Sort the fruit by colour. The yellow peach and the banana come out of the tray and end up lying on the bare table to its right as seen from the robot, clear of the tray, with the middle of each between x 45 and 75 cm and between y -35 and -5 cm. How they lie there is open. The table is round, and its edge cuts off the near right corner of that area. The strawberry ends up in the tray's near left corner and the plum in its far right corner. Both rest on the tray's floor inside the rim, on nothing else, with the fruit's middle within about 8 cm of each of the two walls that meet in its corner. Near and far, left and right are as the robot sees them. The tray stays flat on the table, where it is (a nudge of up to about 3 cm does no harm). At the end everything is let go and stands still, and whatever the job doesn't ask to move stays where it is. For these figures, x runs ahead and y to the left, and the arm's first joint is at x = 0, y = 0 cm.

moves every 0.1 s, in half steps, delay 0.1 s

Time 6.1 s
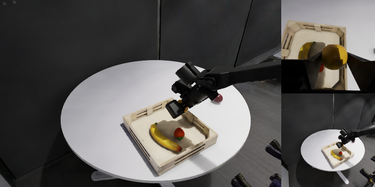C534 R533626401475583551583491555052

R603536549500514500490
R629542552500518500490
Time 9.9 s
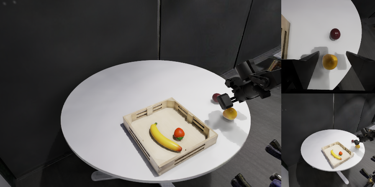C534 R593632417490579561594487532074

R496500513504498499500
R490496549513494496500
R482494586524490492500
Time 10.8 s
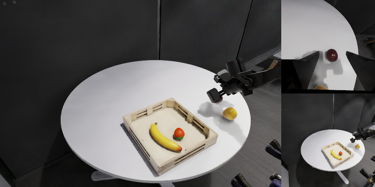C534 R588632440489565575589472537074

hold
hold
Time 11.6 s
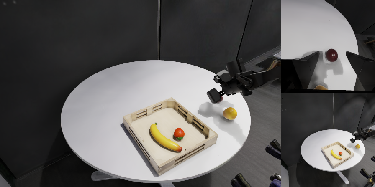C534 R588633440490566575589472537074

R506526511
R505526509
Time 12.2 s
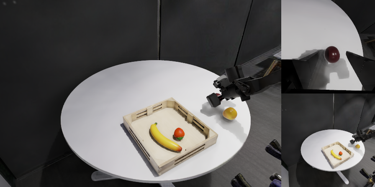C534 R590641443490566575589472536074

R504526511
R503522509502498500486
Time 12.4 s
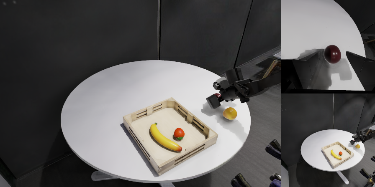C534 R591644443490566575589472536074

R503518507502498500486
R502512502500500500470
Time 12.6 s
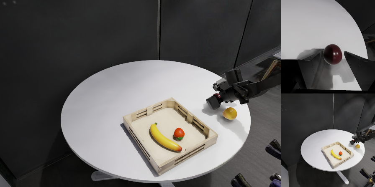C534 R591647444489565575589472537054

R502504500500500500479
R498500500500500500485
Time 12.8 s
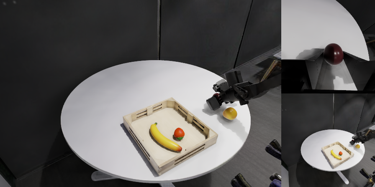C534 R592647444490565575589472537048

R498500500500500500488
R500500500500500500488
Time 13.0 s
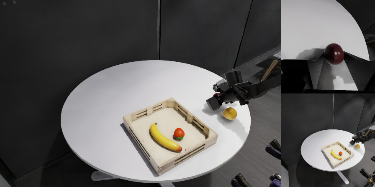C534 R591647444489565575589472537046

R500502498500500500488
R496476489
R489448482
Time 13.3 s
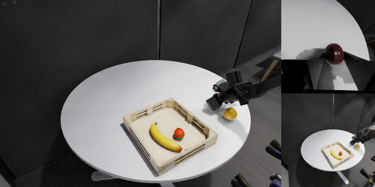C534 R591646444490565575589472537046

R475418470500498500490
R464402462
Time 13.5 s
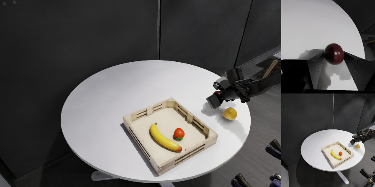C534 R589638441489565575589472537046

R453404456500496500490
R446408457500494502490
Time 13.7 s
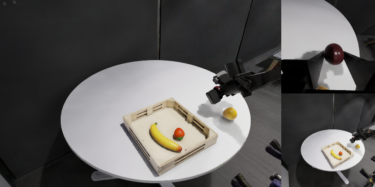C534 R586630438489565575588472538046

R434416455500492502490
R428422456500492500490
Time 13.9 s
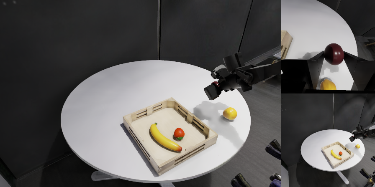C534 R578619433486565575587473541046

R454454474
R485484491
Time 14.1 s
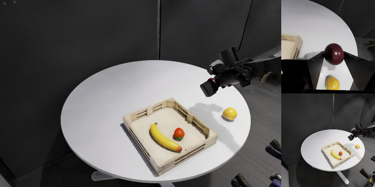C534 R571613429483565574586472543046

R506502501
hold
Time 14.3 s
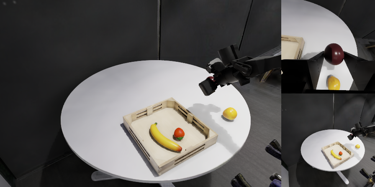C534 R572613430484565574586472543046

hold
hold
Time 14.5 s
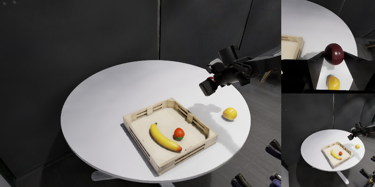C534 R572614430484565574586472543046

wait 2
R476506500500498500490
R414530496498490500490
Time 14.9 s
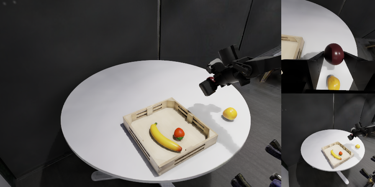C534 R572614430484565574586472543046

R343558480500480500490
R294580456500474500490
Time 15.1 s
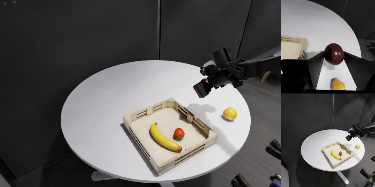C534 R557619429480565573583472548046

R292590436500472502490
R325580429500476502490
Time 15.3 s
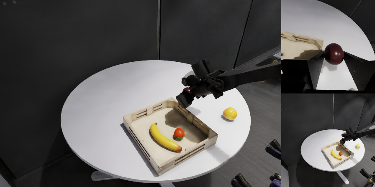C534 R540627424474565571579472554046

R389556447500486500490
R457522477
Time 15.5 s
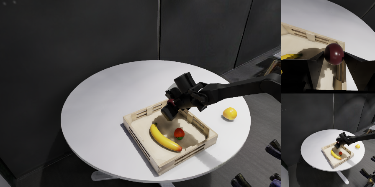C534 R522636414467566568574472562046

R496502499
R505498505
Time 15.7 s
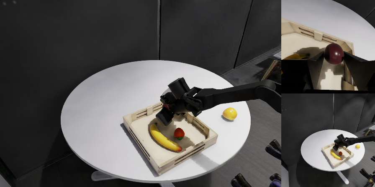C534 R522637415468565569574472561046

hold
hold
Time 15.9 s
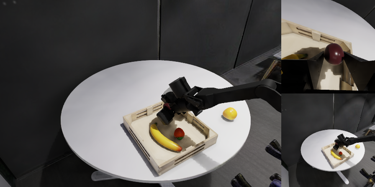C534 R522637415468565569574472561046

hold
hold
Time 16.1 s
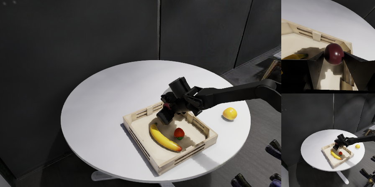C534 R522636415468565569574472561046

hold
R501510506
R502520511
R504528511
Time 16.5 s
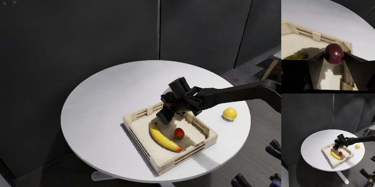C534 R522637415468565569574472561046

R504530511
R502526512
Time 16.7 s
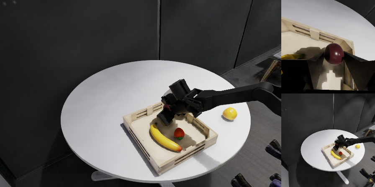C534 R523641417468565569575472561046

R502526511
R503524509
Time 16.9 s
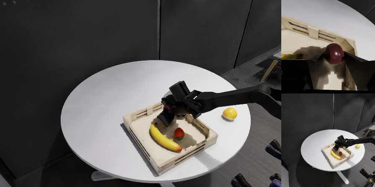C534 R523644418468565569574472561046

R499520504
R499508504500500500518
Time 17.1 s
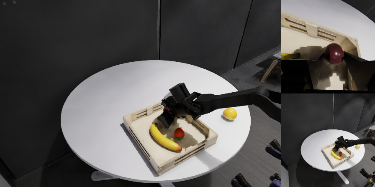C534 R523645418468565569574472561046

R500500502500500500518
R500502500500500500513
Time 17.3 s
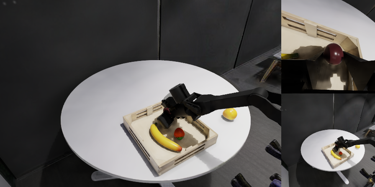C534 R523646419468565569575472561057

hold
hold
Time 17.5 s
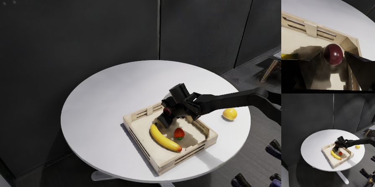C534 R523646419468565569575472561062

hold
hold
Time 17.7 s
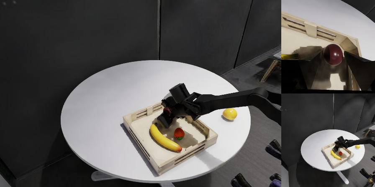C534 R523646419468565569575472561062

hold
R498478486
R496454475498500500500
R488432449489502502500
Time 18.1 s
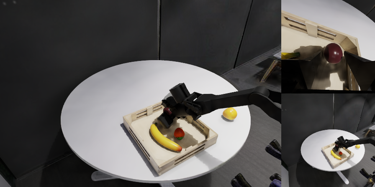C534 R523644417468566568574472561062

R485424431483506503500
R490454452488504502500
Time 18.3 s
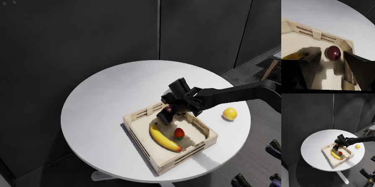C534 R521636412469568566575475561062

R495484483
R504502503
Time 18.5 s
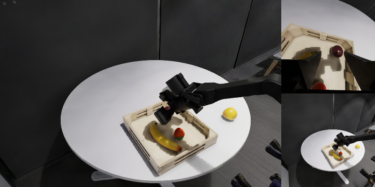C534 R520631407469570564576478561062

hold
hold
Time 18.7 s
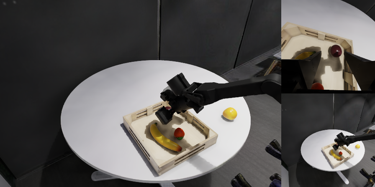C534 R520632408469570564576478561062

hold
R494504487494500501500
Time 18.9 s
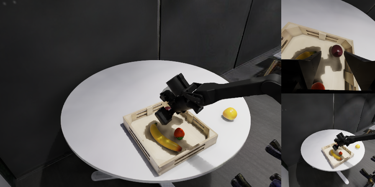C534 R520632408469570564576478561062

R481514452481504505500
R466528411462508508500
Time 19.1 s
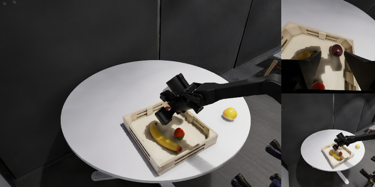C534 R520633406470572563577480561062

R461534378450512508500
R468530371448516506500
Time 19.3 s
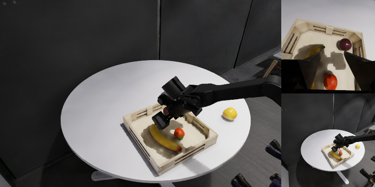C534 R515636392470581549580494559062

R480524385455518501500
R488512425472512499500
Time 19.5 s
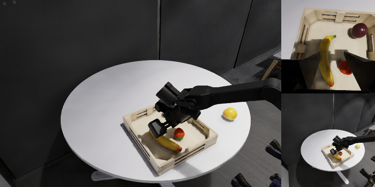C534 R514638383472587541583501555062

R495506469488506500500
R501502496
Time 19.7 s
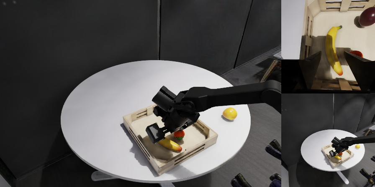C534 R513639376474590535585505552062

hold
hold
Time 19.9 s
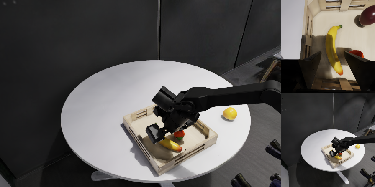C534 R513639376474590534586505551062

hold
hold
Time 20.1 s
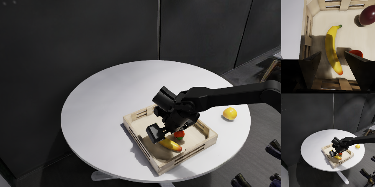C534 R513639376474590534586505551062

R496510501
R492522501
R491526503
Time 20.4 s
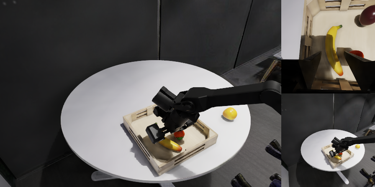C534 R513640376474590534586505551062

R493530503
R493528503
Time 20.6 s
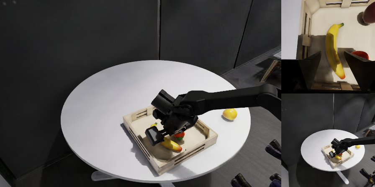C534 R512643376474590534586505551062

R494528501
R498522502500500500482
